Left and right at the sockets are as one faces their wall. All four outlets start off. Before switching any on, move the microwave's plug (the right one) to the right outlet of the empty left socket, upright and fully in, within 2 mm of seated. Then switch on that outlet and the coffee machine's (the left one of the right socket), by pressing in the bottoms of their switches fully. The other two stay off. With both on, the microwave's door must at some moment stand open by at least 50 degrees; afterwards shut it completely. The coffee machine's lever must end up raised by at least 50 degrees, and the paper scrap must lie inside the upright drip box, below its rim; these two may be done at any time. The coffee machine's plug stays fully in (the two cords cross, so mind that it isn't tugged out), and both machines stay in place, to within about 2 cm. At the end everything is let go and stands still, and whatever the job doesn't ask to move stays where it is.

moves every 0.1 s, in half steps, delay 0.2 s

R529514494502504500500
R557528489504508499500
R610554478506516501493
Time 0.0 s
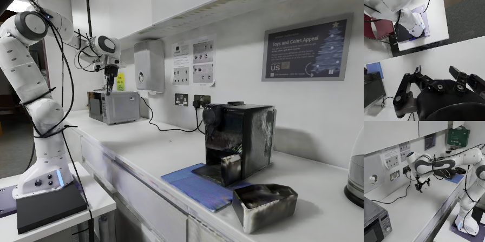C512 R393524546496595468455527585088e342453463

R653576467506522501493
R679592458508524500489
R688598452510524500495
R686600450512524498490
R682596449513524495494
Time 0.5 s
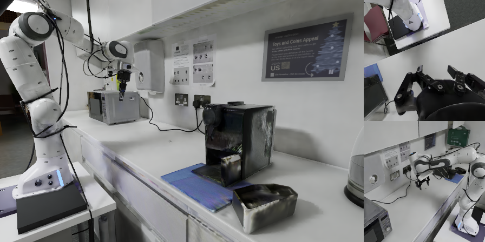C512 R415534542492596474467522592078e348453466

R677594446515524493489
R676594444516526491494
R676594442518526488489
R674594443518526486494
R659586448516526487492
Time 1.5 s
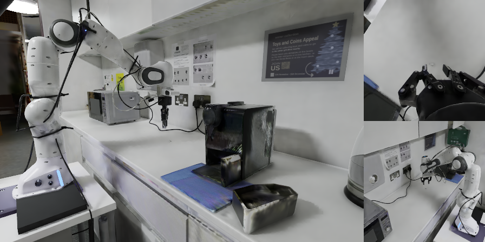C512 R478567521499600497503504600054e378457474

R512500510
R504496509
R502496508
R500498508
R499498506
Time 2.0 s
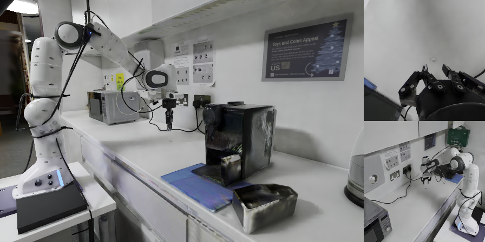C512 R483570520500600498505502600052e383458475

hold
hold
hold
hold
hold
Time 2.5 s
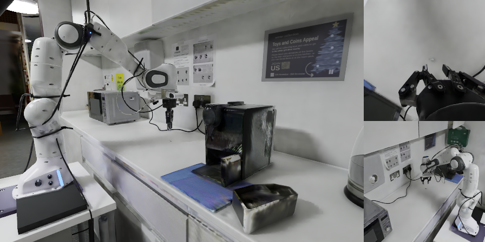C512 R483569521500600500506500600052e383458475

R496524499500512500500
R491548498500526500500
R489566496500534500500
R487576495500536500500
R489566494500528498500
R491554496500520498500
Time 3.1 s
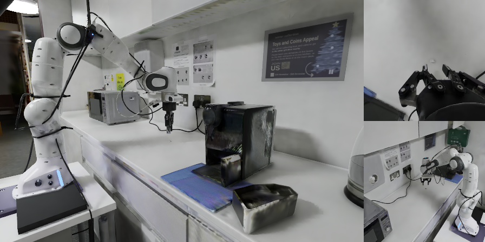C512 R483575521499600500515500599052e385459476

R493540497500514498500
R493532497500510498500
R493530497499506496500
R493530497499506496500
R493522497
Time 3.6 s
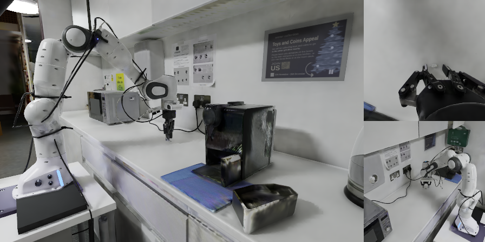C512 R482584521498600500523500597052e388461478

R493514497
R495506497
R495504497
R495504495
R493504495
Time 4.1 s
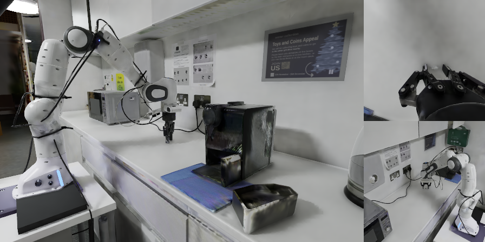C512 R482587521499600500525500597053e389462478

R493504495
R493504495
R493504495
R493504495
R493504495
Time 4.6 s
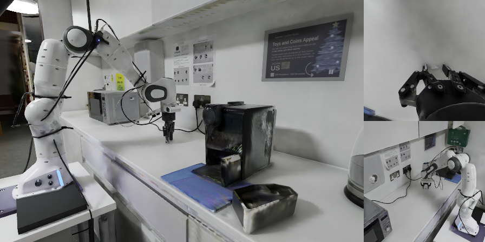C512 R482587521501600501526499596053e389461478

R495504495
R495504495
R495504495
R497512495
R497518496
R497518496
R497518496
R497518496
R497518496
R497518496
R497518496
R497518496
R497518496
R497518496
R497518496
R497518496
R497518496
R497518496
R497516496500500502487
R497514496500500502487
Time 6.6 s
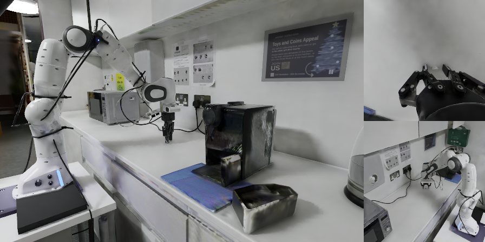C512 R482587521501600500526500597053e388461478

R497512496500500502476
R499514504500498502486
R499512504500498502473
R501510506500498502483
R502506508501498504475
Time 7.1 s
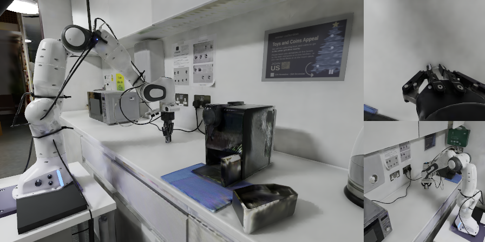C512 R481586520501600500526500596028e388461478

R501496506501498504477e504502501
R502470502500498502477
R505446497500498502477
R510434449
R519424400500500500490
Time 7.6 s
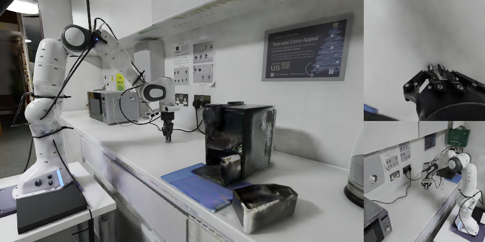C512 R481586519501600500526500596023e387460477

R526428346502500498490
R527436309
R522444296501498496490
R519448298
R520448306501496496490
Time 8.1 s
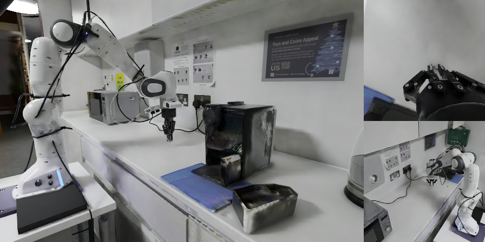C512 R485579497502600499529501596023e383458471

R525448311501496494490
R532446314500496492490
R538444313500496492490
R550442312500496490490
R563440314502496487490
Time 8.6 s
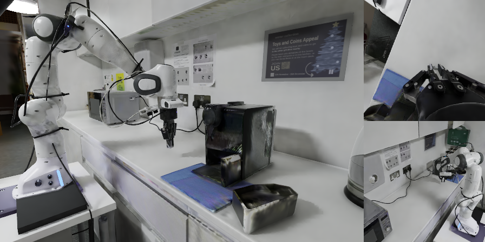C512 R488574458504600498530501595023e379456463

R577440315501496484490
R588446317501496484490
R605452320498494482490
R617456319498494478490
R634460322495492475490
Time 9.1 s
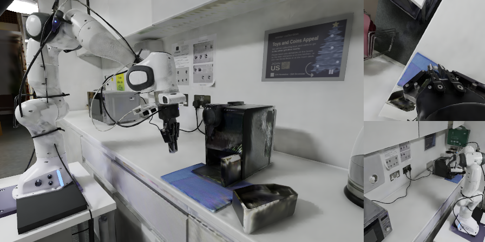C512 R494566422512599496531500595023e381457457

R644462324494492473490
R657466328492490469490
R668468332491488467490
R680474341491486465490
R688478348491486463490
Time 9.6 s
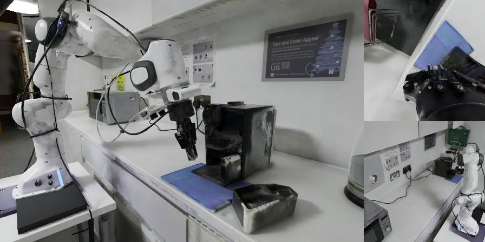C512 R511561390526596493530499595023e395464450

R677482366491486465490
R662484382491486467490
R634484406494488471490
R609480425495488476490
R580478449498490482490
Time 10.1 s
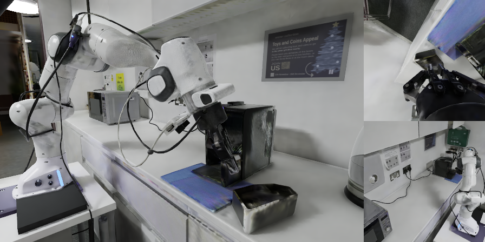C512 R535559365543590488526501597023e411480439

R557476470499492486490
R540478486502492489490
R529478494502492491490
R524478495502492491490
R522480496502492491490
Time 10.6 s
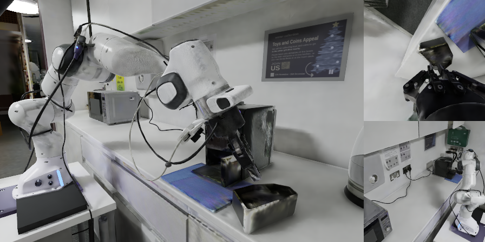C512 R544560358548587486524502597023e416489433

R517482493503494493490
R511486494
R506492499
R503496504
R501500506
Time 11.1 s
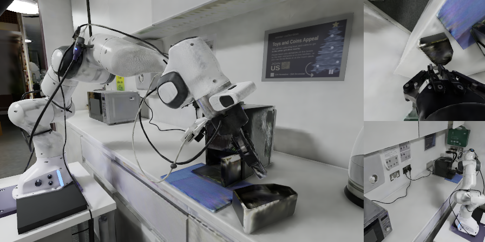C512 R547557357552585488522500598023e417490432

R499502504
hold
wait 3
R496522511
R496546521
R496568529
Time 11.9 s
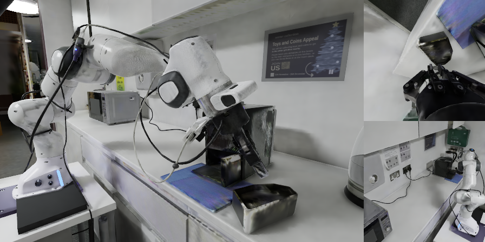C512 R547557357552585489521500598023e417491431

R498578533
R499574525
R499564515
R497538505495502497514
R498518498
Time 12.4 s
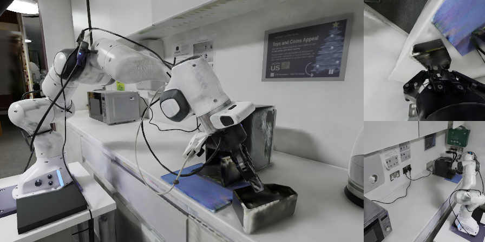C512 R547569362551586491521498598023e418492432

R498502498495502497510
R500494500
R500486500497502496507
R500480500497502496510
R498450502497500496514
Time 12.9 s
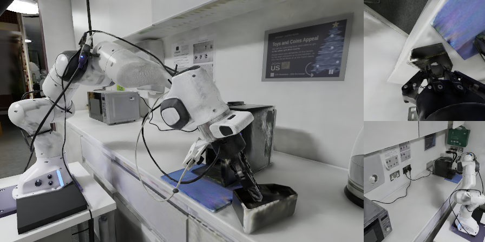C512 R547573362551586490521499598034e419493432

R496418503498500498506
R496404503498500498508
R491406504
R487438505
R486468503499502506500
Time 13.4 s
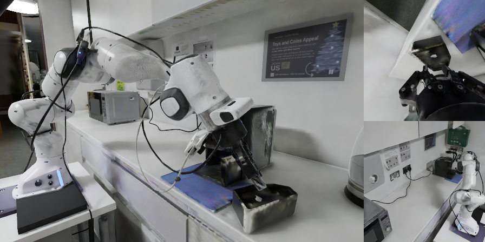C512 R549564362554584490520499598052e418491433

R488492500499504506500
R488502500499504506500
R488502500499504506500
R488504500499504506500
R490502500499504506500
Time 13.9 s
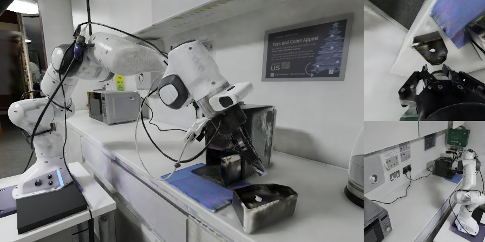C512 R548557362554583490520499598053e416488434

R492500500
R494498501
R496498501
R498496500
R498496500
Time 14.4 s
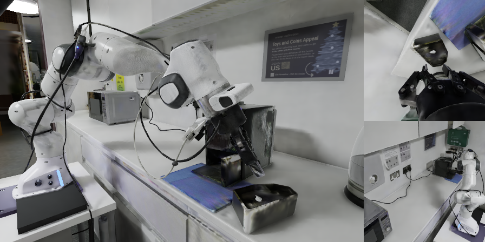C512 R547558362552585489522500598053e416488434

hold
hold
hold
hold
hold
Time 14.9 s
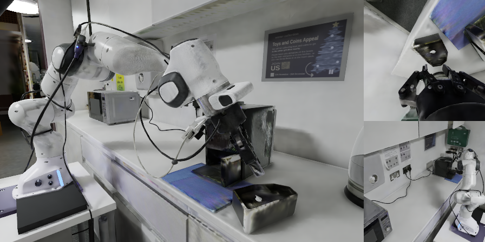C512 R547557362552585489522500598053e416488434

hold
R487482519502488498500
R475462538503476495500
R448420574506452489509
R421384604511434482509
R397360629515422473513
R380350644517416464505
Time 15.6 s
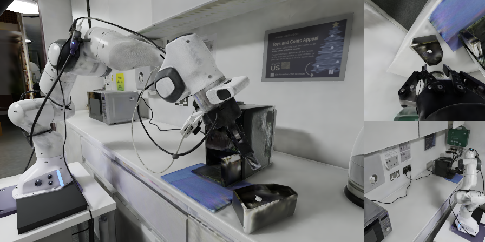C512 R544553367554584496509499600059e411482435

R381356661515418454510
R389368667516420446505
R414390662516432446510
R439406651514442446505
R464430617511458453506
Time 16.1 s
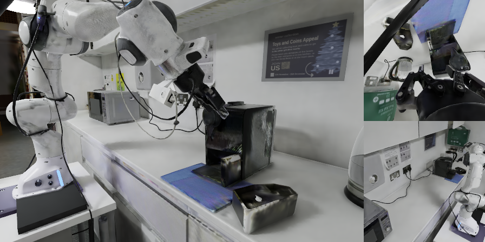C512 R526526395562569537457491590073e389464438

R483444589508470460500
R495464546505484473500
R503474516504492481500
R507480495503498485500
R510482488501502485500
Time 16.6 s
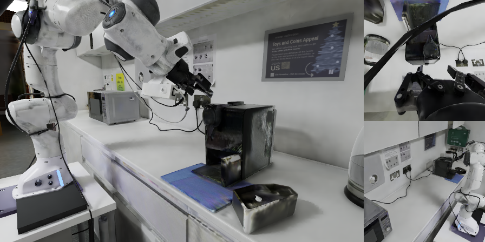C512 R518515416562553558434496575080e380458445

R511482485502502487500
R513482485502502487500
R512486487500504490500
R510490490501502494500
R509496494
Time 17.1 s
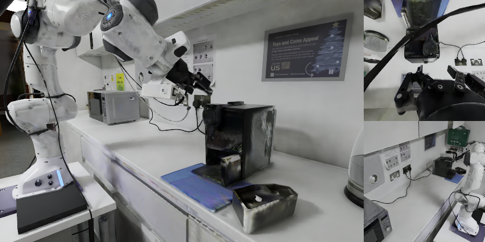C512 R518514416564550559433498574080e379458445

R507498496
R507500496
R505500497
R505500495
R505500495
R505500497
R505502497
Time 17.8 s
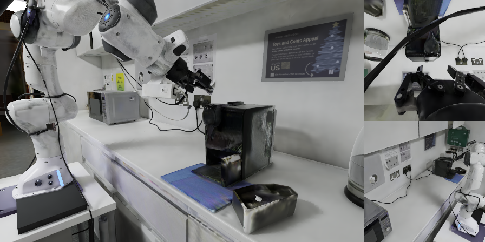C512 R519513416565548559433500575079e379458444

R504502499
R504502499
R504502499
hold
hold
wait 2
